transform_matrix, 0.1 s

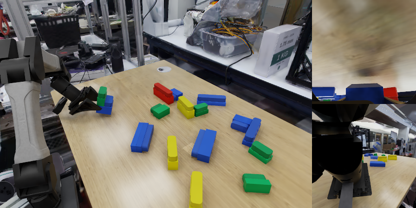R 229 344 58, 57 -22 -79, 37 93 2, 60. Camera 161 -406 514, 34 76 -55, 90 -43 -5
matrix: -0.728 0.375 0.575 0.229 0.307 0.927 -0.216 0.344 -0.614 0.019 -0.789 0.058; gripper: 0.060

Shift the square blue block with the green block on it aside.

matrix: -0.724 0.375 0.578 0.229 0.301 0.927 -0.224 0.340 -0.620 0.012 -0.784 0.055; gripper: 0.018
